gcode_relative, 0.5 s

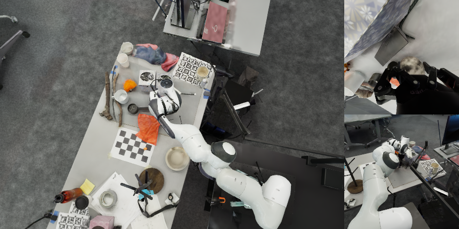R 662 -411 59, 8 16 -98, -90 44 0, 77. Camera 503 -60 1437, 6 -23 -97, -97 -23 0

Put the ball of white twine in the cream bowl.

G91 G1 X-42.2 Y69.8 Z5.2 A0.2 B0.1 C-10.8 S37.1
